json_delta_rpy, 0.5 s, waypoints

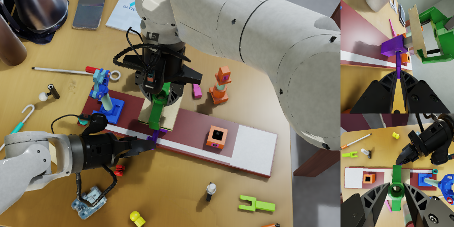R 422 97 166, -26 5 -97, 18 98 0, 32. L 349 113 65, 35 -82 -46, -11 -52 85, 11. Camera 92 42 834, 40 4 -91, 11 -99 0

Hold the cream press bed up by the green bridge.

{"right": {"position": {"x": 0.1, "y": 0.1, "z": 0.1}, "rotation": {"roll": 0.0, "pitch": 0.0, "yaw": -0.1}, "grip": 0.00}, "left": {"position": {"x": 0.0, "y": -1.5, "z": -0.8}, "rotation": {"roll": -13.9, "pitch": 2.5, "yaw": -0.2}, "grip": 0.00}}
